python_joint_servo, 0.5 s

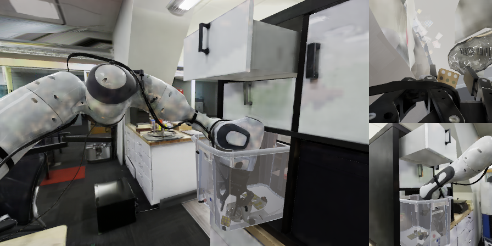R joints -155 -54 140 -76 34 103 112, 665 -14 90, -26 5 -96, 72 -65 -23, 41. Camera 234 -457 504, 48 87 -15, 88 -48 1
arm.servo_j([-2.699, -0.948, 2.447, -1.332, 0.591, 1.800, 1.955])
arm.gripper.move(0.041)

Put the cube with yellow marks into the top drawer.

arm.servo_j([-2.661, -1.004, 2.388, -1.324, 0.625, 1.781, 1.916])
